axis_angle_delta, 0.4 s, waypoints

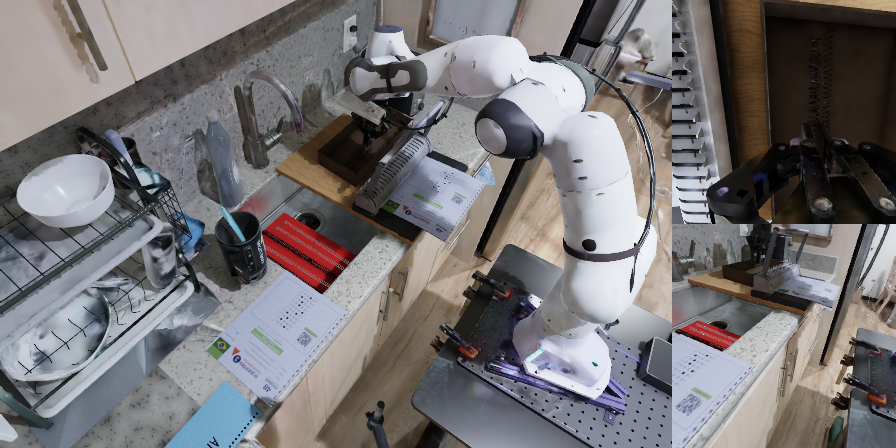R 676 -227 254, 5 7 -100, 100 -3 5, 9. Camera 157 654 1074, 38 -52 -77, -81 -59 0

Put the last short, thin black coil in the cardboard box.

position: 1.2 0.0 -5.4; rotation: 0.66 -0.30 0.69 3.0; gripper: 0.2
